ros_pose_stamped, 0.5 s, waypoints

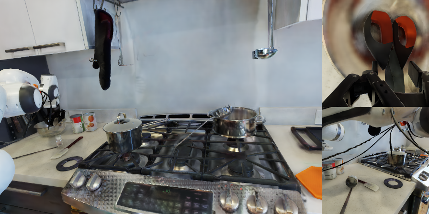R 685 -494 60, 26 -1 -97, 17 -98 6, 51. Camera -593 -25 438, 61 -74 -26, -79 -61 -10
pose: {position: {x: 0.6847, y: -0.4940, z: 0.0604}, orientation: {x: 0.988, y: 0.086, z: 0.131, w: 0.019}}
gripper: {position: 0.0512}

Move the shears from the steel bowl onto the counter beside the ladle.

pose: {position: {x: 0.6834, y: -0.4950, z: 0.0587}, orientation: {x: 0.989, y: 0.082, z: 0.123, w: 0.024}}
gripper: {position: 0.0513}
